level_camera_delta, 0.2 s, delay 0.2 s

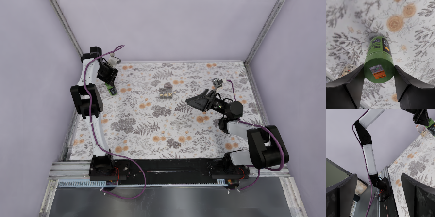R 115 684 439, -91 -26 33, 2 76 64, 76. L -332 855 685, 20 92 32, 83 1 -56, 49. Camera 966, -1 86 51, 100 1 0

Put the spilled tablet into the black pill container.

R500500500500500500500 L501506499499502499457
